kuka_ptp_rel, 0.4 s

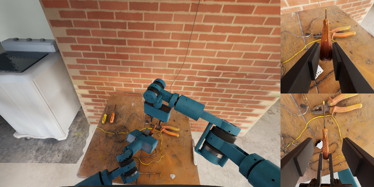R joints 158 -105 25 49 48 -96 -91, 555 -100 197, 9 -4 -100, -53 -85 -1, 45. L joints -93 -107 154 -83 37 54 -42, 506 -63 137, 69 -42 -59, -52 -86 1, 18. Torso joints 317. Base. Camera 60 -2 847, 76 0 -65, -1 -100 0

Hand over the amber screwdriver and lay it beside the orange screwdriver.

R: GRIP(45.6)
L: PTP_REL {A1 -10.04, A2 2.96, A3 -1.88, A4 16.37, A5 -0.54, A6 -2.99, A7 -18.55}
L: GRIP(0.0)
